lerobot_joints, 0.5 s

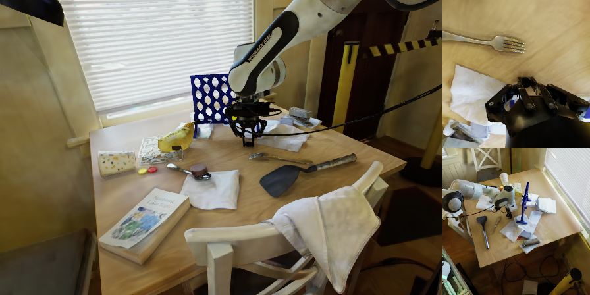R joints 27 52 -24 -89 27 135 46, 689 83 15, -1 0 -100, 80 59 0, 30. Camera 160 718 459, 64 -60 -48, -71 -70 -7
{"j1.pos": 26.8, "j2.pos": 52.5, "j3.pos": -23.9, "j4.pos": -88.8, "j5.pos": 27.0, "j6.pos": 135.4, "j7.pos": 46.2, "grip.pos": 34}

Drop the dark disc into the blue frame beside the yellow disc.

{"j1.pos": 29.1, "j2.pos": 46.3, "j3.pos": -23.5, "j4.pos": -88.9, "j5.pos": 19.0, "j6.pos": 125.4, "j7.pos": 33.1, "grip.pos": 0}
